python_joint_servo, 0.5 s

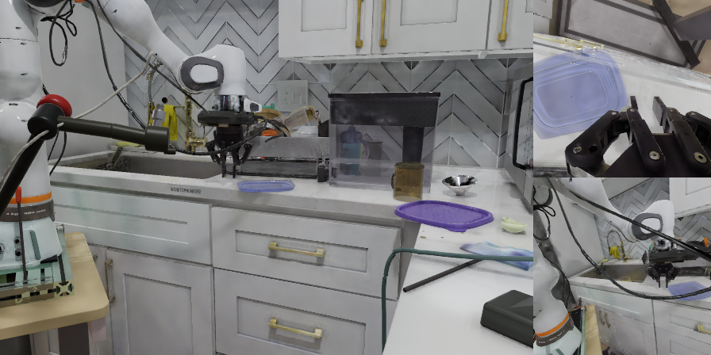R joints -4 0 -9 -130 0 130 -64, 500 -114 36, -2 0 -100, -78 63 2, 27. Camera 41 -1202 252, 46 87 -19, 88 -47 0
arm.servo_j([-0.061, -0.004, -0.159, -2.274, 0.001, 2.273, -1.113])
arm.gripper.move(0.027)

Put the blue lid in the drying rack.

arm.servo_j([-0.060, 0.014, -0.168, -2.257, 0.015, 2.295, -1.131])
arm.gripper.move(0.026)
